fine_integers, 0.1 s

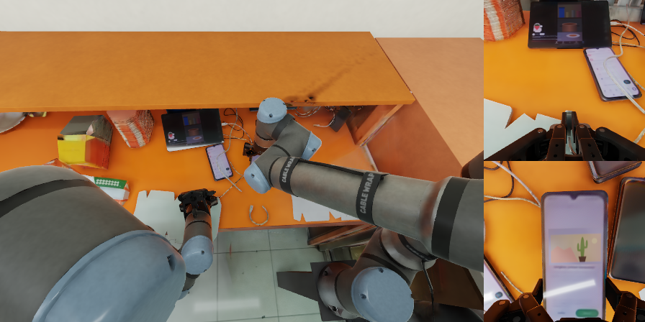R 459 -127 57, 5 -2 -100, -24 -97 0, 80. L 335 118 42, 75 12 -65, 16 -99 0, 10. Camera 71 -7 759, 48 -5 -87, -6 -100 3
45872,-12733,5685,31077,-3829,763,8039,33456,11773,4159,-27791,-2205,-12872,997

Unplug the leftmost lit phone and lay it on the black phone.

44413,-20418,5194,30737,-5807,752,6721,33447,11780,4150,-27788,-2210,-12889,17
